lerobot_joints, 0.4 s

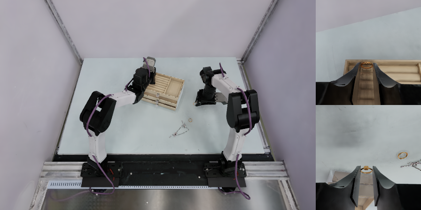R joints 11 111 84 -63 1 109, 358 -206 64, 0 -2 -100, -99 14 0, 20. L joints -29 113 69 32 -8 -2, 512 53 154, 92 -34 -21, -34 -94 0, 20. Camera -181 14 952, 51 1 -86, 0 -100 -1
{"right_j1.pos": 10.6, "right_j2.pos": 111.2, "right_j3.pos": 83.7, "right_j4.pos": -62.9, "right_j5.pos": 1.0, "right_j6.pos": 108.9, "right_grip.pos": 23, "left_j1.pos": -28.6, "left_j2.pos": 113.3, "left_j3.pos": 69.1, "left_j4.pos": 31.8, "left_j5.pos": -8.5, "left_j6.pos": -1.9, "left_grip.pos": 23}

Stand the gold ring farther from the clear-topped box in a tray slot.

{"right_j1.pos": 10.6, "right_j2.pos": 111.2, "right_j3.pos": 83.7, "right_j4.pos": -62.9, "right_j5.pos": 1.0, "right_j6.pos": 108.9, "right_grip.pos": 12, "left_j1.pos": -28.5, "left_j2.pos": 113.9, "left_j3.pos": 69.6, "left_j4.pos": 28.0, "left_j5.pos": -8.3, "left_j6.pos": -2.4, "left_grip.pos": 16}
